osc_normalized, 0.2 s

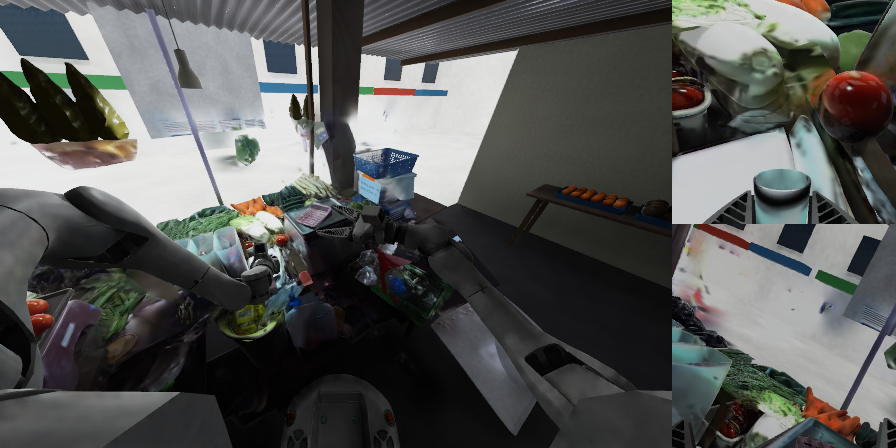R 462 55 371, 46 88 -9, 82 -39 41, 104. L 511 319 133, 82 24 -52, 29 -96 1, 30. Base. Camera -99 25 722, 83 0 -55, 0 -100 0

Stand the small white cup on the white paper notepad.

[0.000, 0.000, 0.000, 0.000, 0.000, 0.000, -0.75, 0.030, 0.024, -0.038, 0.032, -0.105, -0.008, 0.52, 0.000, 0.000, 0.000]
